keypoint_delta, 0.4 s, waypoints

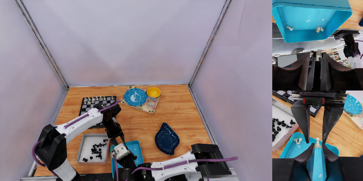R -58 733 240, -41 24 88, 85 -27 46, 15. L -75 738 264, 38 88 -29, 86 -21 47, 30. Camera 886, 1 74 67, 100 -1 0

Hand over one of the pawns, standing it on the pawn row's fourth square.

R500501500505499503495502498 L502501501502501503502502503
